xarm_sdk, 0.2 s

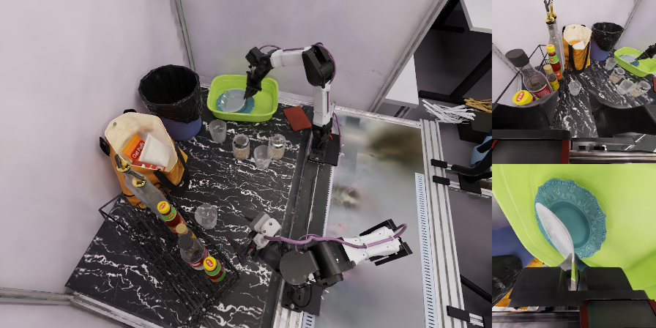R 410 -447 85, 47 0 -88, -85 -27 -46, 3. L 213 281 344, 91 -41 -9, -41 -91 1, 69. Camera 142 451 972, 15 -49 -86, -96 -28 0
right.set_servo_cartesian([409.6, -446.7, 85.0, -152.6, -7.6, -76.2])
right.set_gripper_position(34)
left.set_servo_cartesian([213.3, 280.9, 343.6, 174.4, -84.6, -18.8])
left.set_gripper_position(679)

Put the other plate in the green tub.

right.set_servo_cartesian([404.0, -454.2, 61.2, -156.1, -9.4, -76.7])
right.set_gripper_position(0)
left.set_servo_cartesian([213.4, 280.9, 343.6, 174.0, -84.6, -18.4])
left.set_gripper_position(686)
